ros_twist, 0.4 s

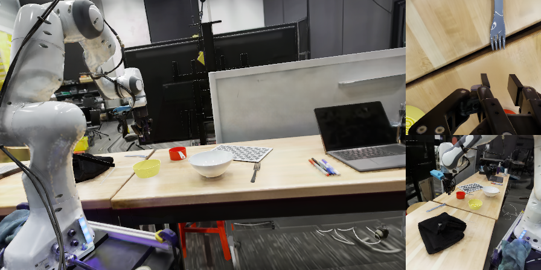R 604 132 114, 3 0 -100, 99 -16 2, 30. Camera -378 -590 367, 90 37 -23, 35 -93 -12

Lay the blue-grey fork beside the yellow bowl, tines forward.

twist: {linear: {x: 0.030, y: 0.111, z: -0.003}, angular: {x: 0.00, y: 0.02, z: 0.02}}
gripper: {position: 0.030}
